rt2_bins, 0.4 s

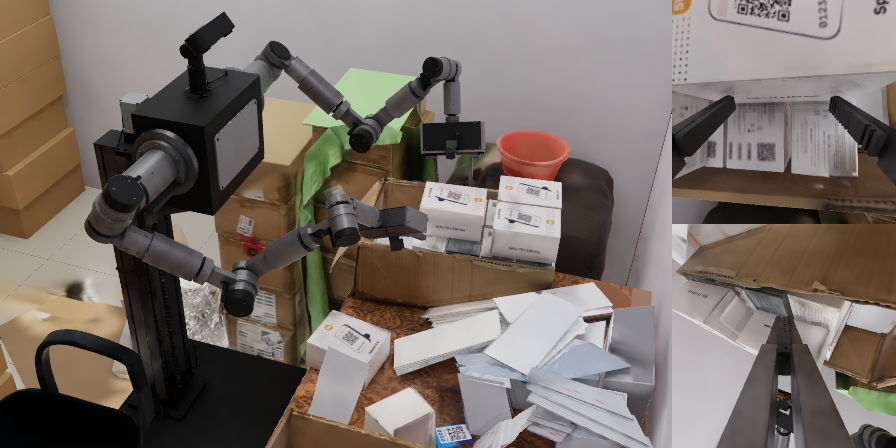R 532 42 241, 43 66 -61, -88 17 -44, 0. L 554 288 232, 20 -45 -87, -98 -11 -17, 79. Camera 872 -1473 1331, -28 78 -56, 94 34 0

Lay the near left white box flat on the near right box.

0 137 142 125 128 128 128 255 123 112 128 128 128 128 34
